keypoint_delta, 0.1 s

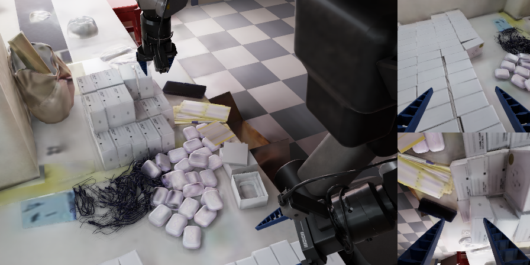R -141 661 1055, -6 97 22, -96 0 -28, 66. L 131 636 373, -81 58 -4, -4 1 100, 101. Camera 871, 0 67 75, 100 0 0

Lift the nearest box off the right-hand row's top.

R502512502495499499504499500
